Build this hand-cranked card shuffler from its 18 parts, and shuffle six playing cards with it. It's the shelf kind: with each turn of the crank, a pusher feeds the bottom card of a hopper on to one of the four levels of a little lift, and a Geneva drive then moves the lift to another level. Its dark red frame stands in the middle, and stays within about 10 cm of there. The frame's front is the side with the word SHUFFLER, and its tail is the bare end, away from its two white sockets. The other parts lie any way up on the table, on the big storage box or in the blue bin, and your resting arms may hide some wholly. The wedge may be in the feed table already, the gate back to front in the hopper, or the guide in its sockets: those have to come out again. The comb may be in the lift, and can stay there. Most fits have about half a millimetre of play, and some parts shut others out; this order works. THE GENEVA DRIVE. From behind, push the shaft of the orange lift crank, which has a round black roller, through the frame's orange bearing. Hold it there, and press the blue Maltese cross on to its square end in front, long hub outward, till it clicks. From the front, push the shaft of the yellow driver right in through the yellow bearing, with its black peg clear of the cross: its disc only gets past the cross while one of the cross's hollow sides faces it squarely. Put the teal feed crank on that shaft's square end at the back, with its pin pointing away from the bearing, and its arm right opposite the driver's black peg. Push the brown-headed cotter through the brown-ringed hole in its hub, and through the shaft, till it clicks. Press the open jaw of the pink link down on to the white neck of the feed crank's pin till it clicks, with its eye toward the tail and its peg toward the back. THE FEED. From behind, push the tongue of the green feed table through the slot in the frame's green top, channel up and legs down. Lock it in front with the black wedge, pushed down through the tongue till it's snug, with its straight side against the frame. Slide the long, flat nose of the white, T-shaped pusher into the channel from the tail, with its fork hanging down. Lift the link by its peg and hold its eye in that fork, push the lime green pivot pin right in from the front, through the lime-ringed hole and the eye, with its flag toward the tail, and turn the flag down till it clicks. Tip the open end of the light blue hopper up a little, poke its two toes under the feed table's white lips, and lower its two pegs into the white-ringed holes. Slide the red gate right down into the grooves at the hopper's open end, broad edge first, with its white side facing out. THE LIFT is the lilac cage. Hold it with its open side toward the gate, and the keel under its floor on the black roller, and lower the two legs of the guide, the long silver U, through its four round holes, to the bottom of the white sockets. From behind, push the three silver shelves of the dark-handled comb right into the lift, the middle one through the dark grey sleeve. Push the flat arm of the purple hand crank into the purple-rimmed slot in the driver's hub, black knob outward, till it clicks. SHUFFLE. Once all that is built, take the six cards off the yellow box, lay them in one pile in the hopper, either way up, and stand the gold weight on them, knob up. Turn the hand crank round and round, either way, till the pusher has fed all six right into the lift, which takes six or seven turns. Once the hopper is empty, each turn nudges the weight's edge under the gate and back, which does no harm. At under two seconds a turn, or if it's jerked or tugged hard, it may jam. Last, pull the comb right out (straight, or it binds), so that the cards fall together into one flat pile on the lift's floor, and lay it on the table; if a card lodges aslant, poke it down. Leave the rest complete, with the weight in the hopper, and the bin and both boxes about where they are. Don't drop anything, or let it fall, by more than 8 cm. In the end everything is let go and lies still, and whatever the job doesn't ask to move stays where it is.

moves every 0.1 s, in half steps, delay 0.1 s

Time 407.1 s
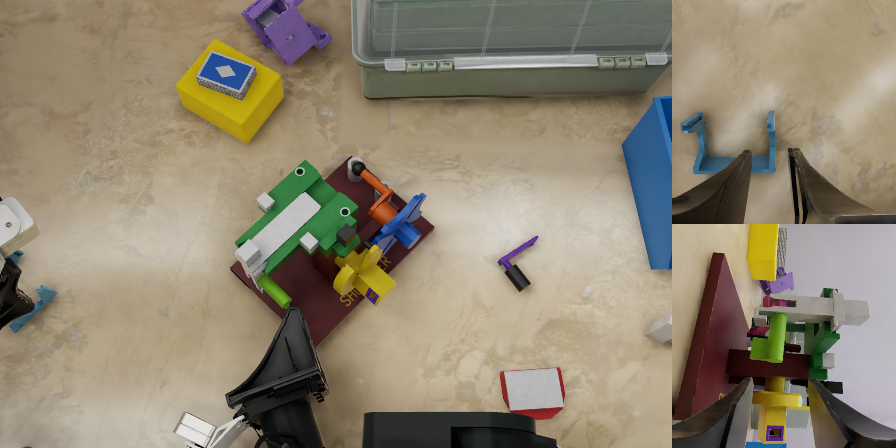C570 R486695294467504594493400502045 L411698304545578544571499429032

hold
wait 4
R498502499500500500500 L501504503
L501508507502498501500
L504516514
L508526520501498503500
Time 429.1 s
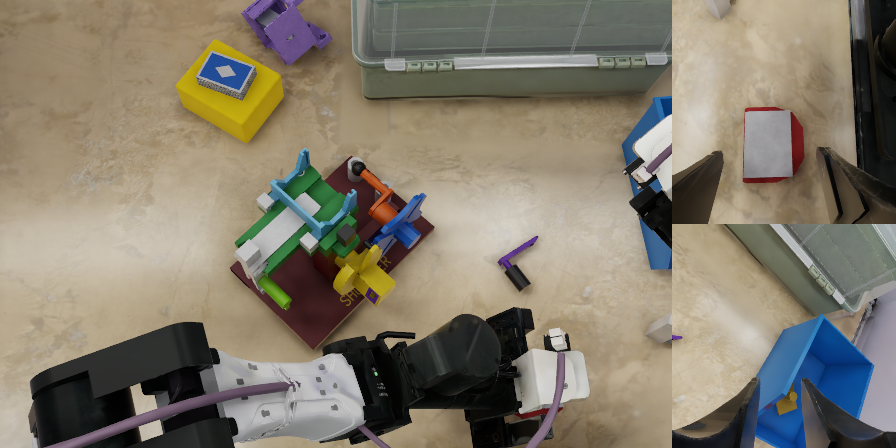C570 R583665322476550583570449550034 L556703275588547506507499400077

L505488503
L503492504
L501496503
hold
hold
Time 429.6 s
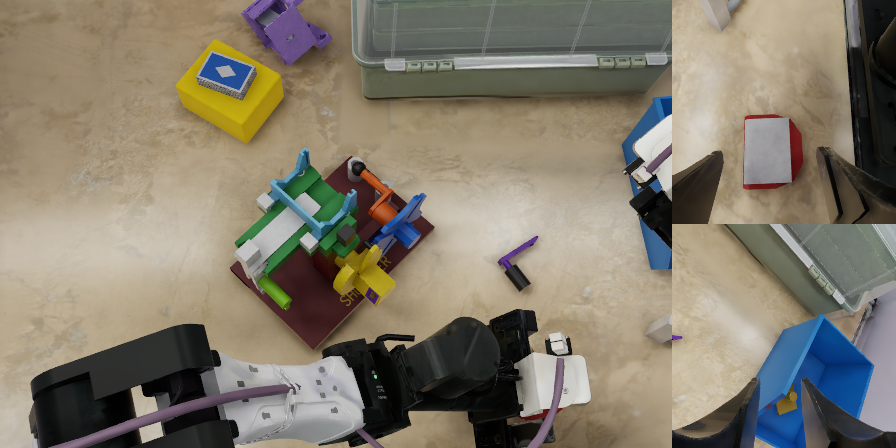C570 R583665322476550583570449550034 L557702275590544505506501400077

L502502501
L504506502
L508516502
L514526503499498497500
L512526502
L512530504
L511522501
L512520502
L510520503
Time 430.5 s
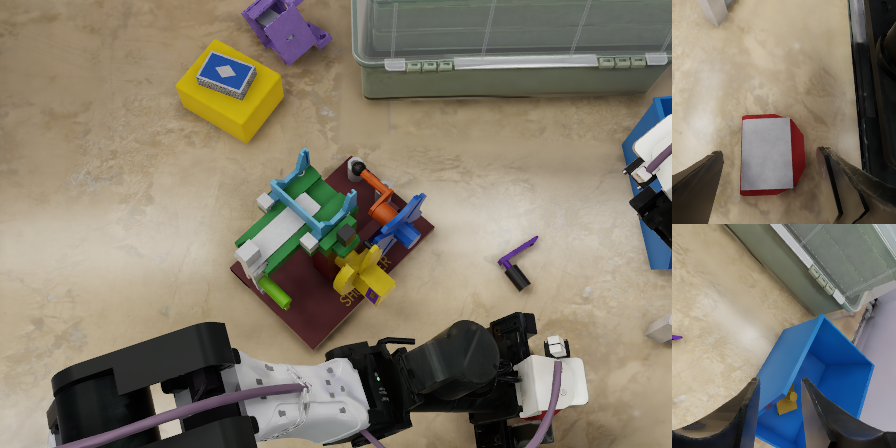C570 R583665322476550583570449550034 L558705275590543505506501400077

L506522501497498501500
L506522501
L506518501
L506518501
L504518500498498504500
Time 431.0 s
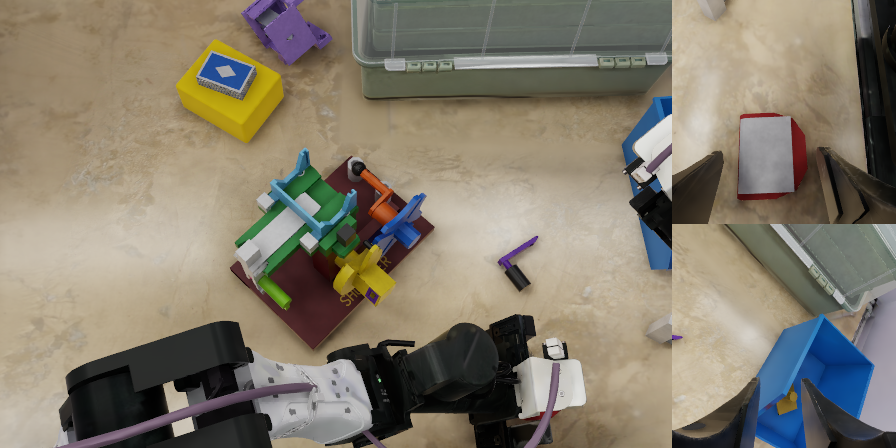C570 R583665322476550583570449550034 L558708275590543506506501400077

L504514500
L504512500
L504512500
L504512500
L504512500
L504506500
hold
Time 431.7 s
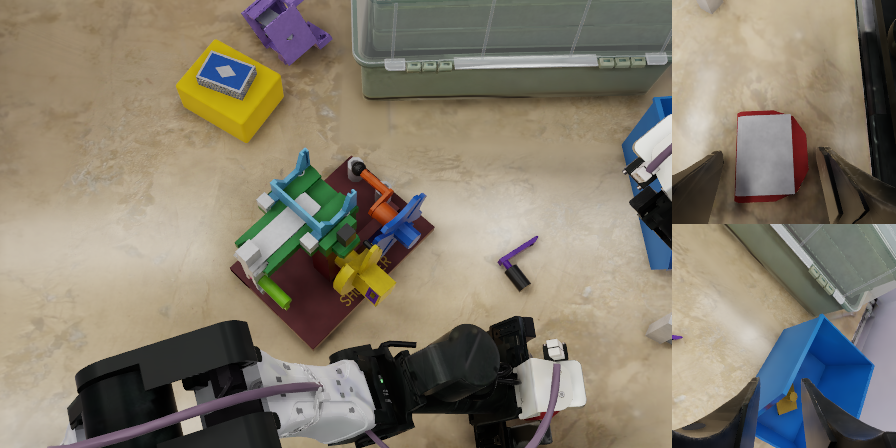C570 R583665322476550583570449550034 L559710275590544505506500400077

hold
hold
L497502501
L497504501
L497502501
